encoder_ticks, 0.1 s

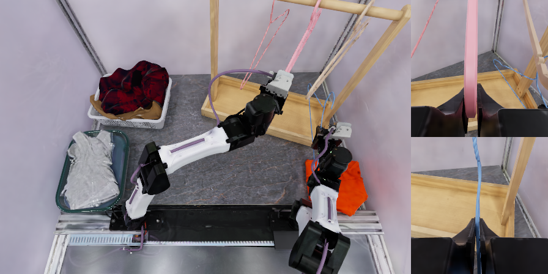R joints -27 46 13 33 -19 0, 301 -393 194, 99 -14 0, -14 -99 0, 4. L joints -66 120 117 5 -36 1, 347 -209 364, 87 -49 1, -49 -87 0, 7. Camera -162 1 967, 49 4 -87, 1 -100 -4
1739,2573,2193,2425,1836,2050,4,1301,3417,3374,2103,1640,2062,7

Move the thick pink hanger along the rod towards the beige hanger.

1739,2573,2193,2425,1836,2050,0,1301,3415,3350,2132,1641,2061,0
